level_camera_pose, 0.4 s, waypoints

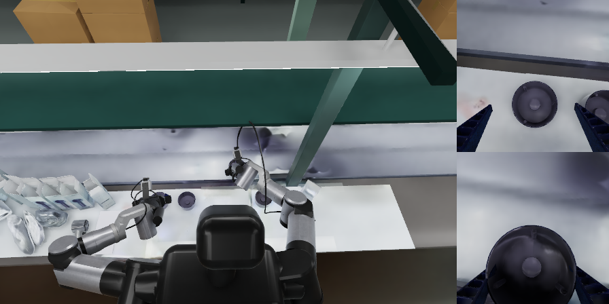R 66 1255 703, -15 76 63, 97 -1 24, 87. L -331 1187 506, -13 71 69, 98 0 18, 103. Camera 1321, 1 84 54, 100 -2 0
R516814426485576563597499524087 L417797376487571569598500518103

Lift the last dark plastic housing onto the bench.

R516813424485576563597499524082
